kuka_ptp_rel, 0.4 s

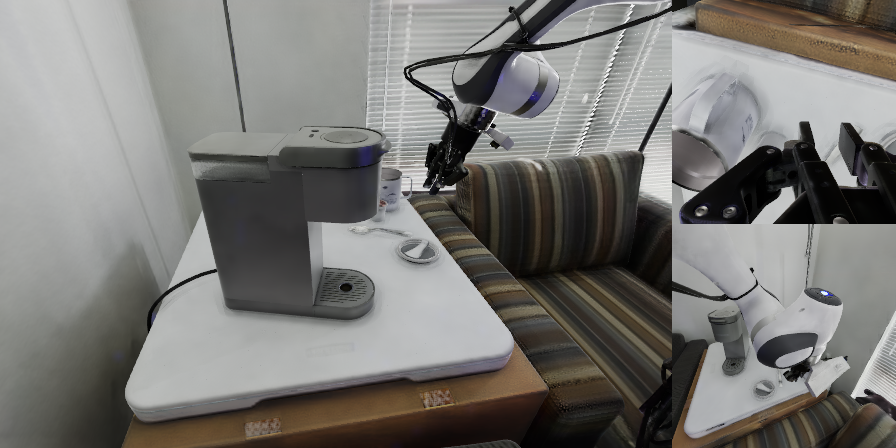R joints -29 49 14 -93 12 153 -100, 715 -192 103, 29 16 -94, -89 41 -21, 26. Camera 323 472 432, 64 -57 -51, -67 -74 -1

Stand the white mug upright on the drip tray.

PTP_REL {A1 -2.78, A2 5.62, A3 1.70, A4 11.52, A5 2.32, A6 -6.97, A7 0.14}
GRIP(26.1)
